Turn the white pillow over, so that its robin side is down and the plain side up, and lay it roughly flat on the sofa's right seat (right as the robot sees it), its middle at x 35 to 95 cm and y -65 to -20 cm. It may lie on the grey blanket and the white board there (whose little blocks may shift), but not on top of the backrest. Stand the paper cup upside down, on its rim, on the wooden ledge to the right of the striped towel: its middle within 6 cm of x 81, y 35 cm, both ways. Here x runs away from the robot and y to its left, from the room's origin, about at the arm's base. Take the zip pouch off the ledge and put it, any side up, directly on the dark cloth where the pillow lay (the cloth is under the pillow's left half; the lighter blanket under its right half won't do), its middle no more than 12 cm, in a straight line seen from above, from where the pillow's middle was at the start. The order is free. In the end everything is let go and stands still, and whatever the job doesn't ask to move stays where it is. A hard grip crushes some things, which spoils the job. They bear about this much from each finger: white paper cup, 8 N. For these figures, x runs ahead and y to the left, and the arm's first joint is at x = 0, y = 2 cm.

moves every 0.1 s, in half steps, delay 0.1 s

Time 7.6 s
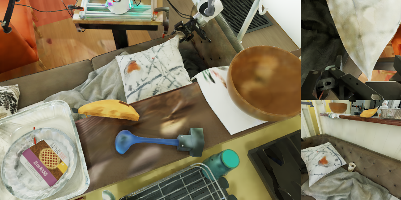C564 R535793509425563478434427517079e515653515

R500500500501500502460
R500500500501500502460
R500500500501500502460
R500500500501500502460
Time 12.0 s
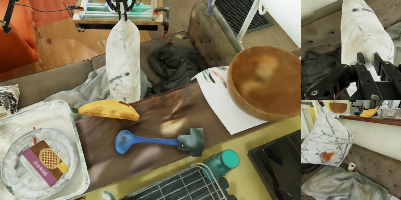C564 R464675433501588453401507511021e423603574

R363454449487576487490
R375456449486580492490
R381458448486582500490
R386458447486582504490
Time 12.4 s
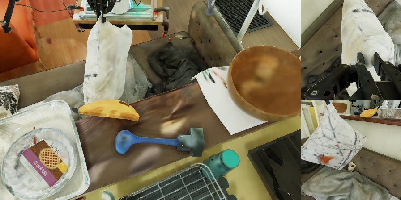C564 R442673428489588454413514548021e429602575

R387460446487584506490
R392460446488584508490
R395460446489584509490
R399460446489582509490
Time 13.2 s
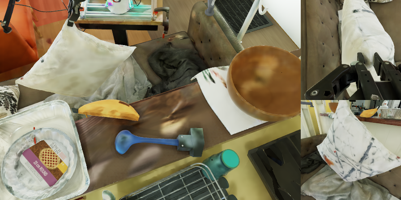C564 R411670422452585478479513597021e443596556

R413466446494582513490
R421468446494582513490
R427468449497582514490
R432470449497582514490
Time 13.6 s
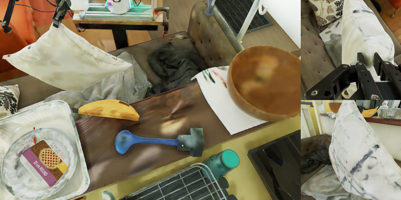C564 R399668420444583501521513597021e444597539

R436474451498582511490
R439478449496582509490
R439480449498582508490
R454482454497558507490
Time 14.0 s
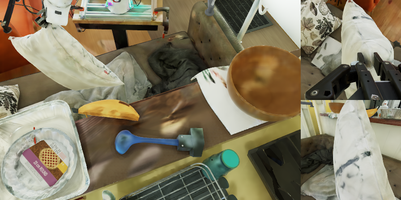C564 R391666418446580526558514580020e443602520

R468486457496534505490
R482488464495516503490
R492484477494508502490
R495482484494504502490
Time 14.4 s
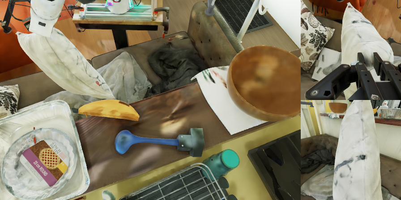C564 R387666414450578537572514568020e442609507

R494482487
R494486490
R494494494
R495502496
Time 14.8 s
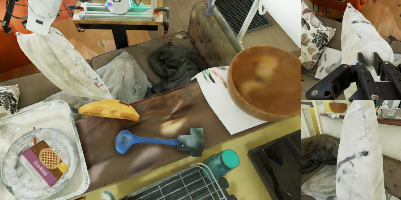C564 R386663413450579535573516567020e442609506

R497506499
R499506498
hold
hold
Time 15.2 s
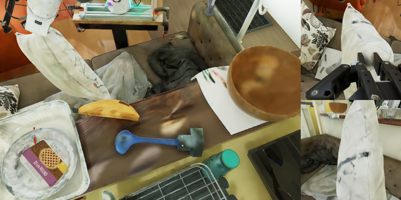C564 R386664413450579536573516566020e441610505

hold
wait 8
R443490489485496502490
R387480479470494505490
R351486474459494507490
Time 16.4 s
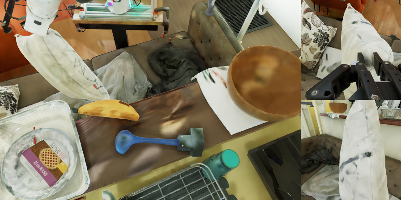C564 R382663410449581531572520566020e440609506

R338496480459494510490
R369532488464494511490
R406568491469492510490
R454608494474494512490
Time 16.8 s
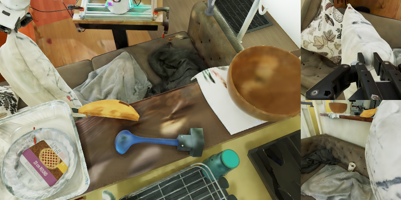C564 R360663405445583514570536561020e436608509

R485632498479496511490
R505640508481498512490
R514638517483498511490
R522626534482498509490
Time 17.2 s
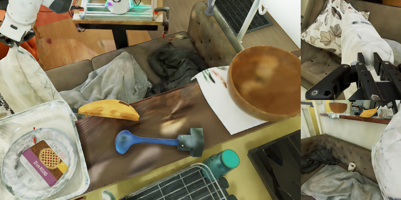C564 R355682403441580505567546559020e435607511

R527616549480498510490
R540604570477500512490
R553594590474500514490
R566588607469500515490
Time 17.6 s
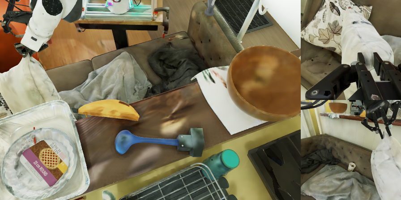C564 R358704408434575498562556555020e436606513

R575586621465500515490
R578588626462500515490
R579590628462500515490
R577592624462500515490
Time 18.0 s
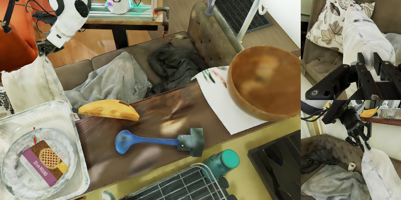C564 R366717420427567487555569546020e438603518

R575596618462500515490
R570602614463502516490
R567606612464502518490
R562616605464502521490
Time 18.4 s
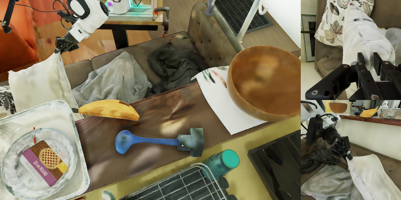C564 R376732435422556474548582532020e440602520

R558626598464502521490
R551634588465502523490e532580361
R545638578466500524490e539612335
R536640567466500524490
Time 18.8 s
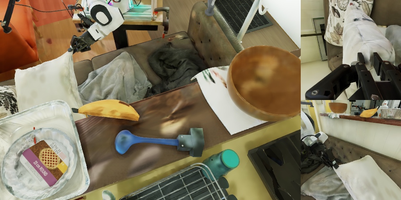C564 R385748448416542466539591515020e444609508

R527642561466500524490
R522640553467500523490
R518638548470500524490
R516638547470502524490
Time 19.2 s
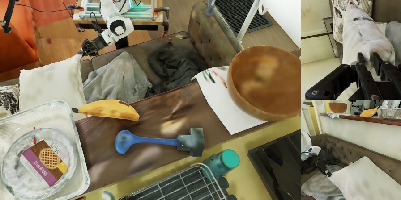C564 R391768457413525458529596497020e452632484

R514636548471502525490
R506602539480502520490
R498566530489502516490
R490532521498502511490
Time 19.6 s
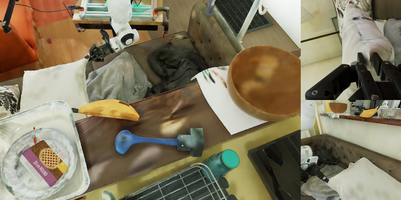C564 R395784461411513455522596484020e458655473

R485510514500504507490
R485500514503504505490
R486498516503504505490
R486498516503504505490
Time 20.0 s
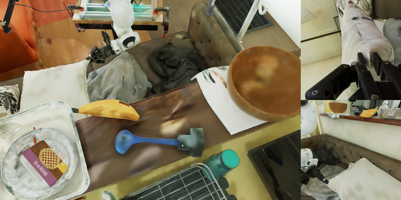C564 R395786461411511455521596483020e460660472

R486498516503504505490
R486498516503504505490
R489498512
R495498508
hold
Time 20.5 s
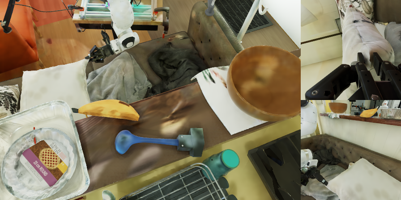C564 R393786463410510457519597484020e460661472

hold
R503496501
hold
hold
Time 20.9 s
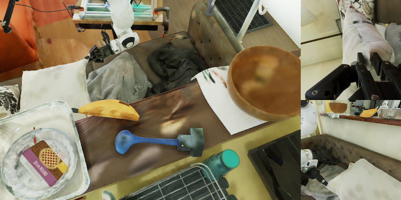C564 R393786463410510458518597484020e460661472

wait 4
R502498499499498498540
R502498499499498498540
R502498499499498498540
R503500498499498498540
